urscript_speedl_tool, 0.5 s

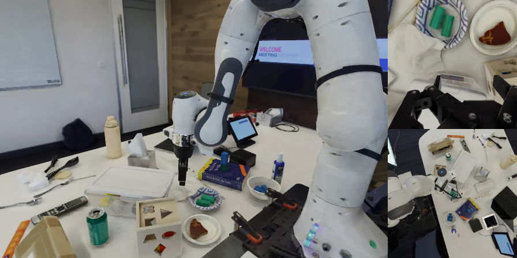R -30 478 757, -1 99 15, -1 15 -99, 88. Camera 661, 1 34 94, 100 -2 0

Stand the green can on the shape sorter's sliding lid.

speedl(in_tool([-0.129, 0.061, -0.002, -0.07, -0.01, -0.25]), a=5)
rq_move(0)
